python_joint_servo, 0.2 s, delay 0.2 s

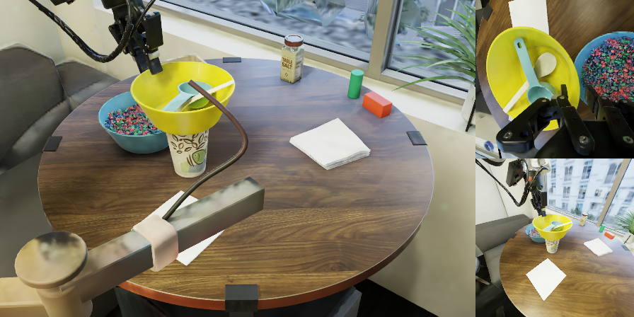R joints 11 14 11 -88 -25 94 24, 602 116 182, 1 -40 -91, 0 91 -40, 31. Camera 145 -543 583, 57 55 -61, 70 -72 0
arm.servo_j([0.186, 0.248, 0.193, -1.542, -0.444, 1.642, 0.421])
arm.gripper.move(0.031)

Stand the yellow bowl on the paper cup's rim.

arm.servo_j([0.251, 0.323, 0.207, -1.262, -0.456, 1.416, 0.398])
arm.gripper.move(0.088)
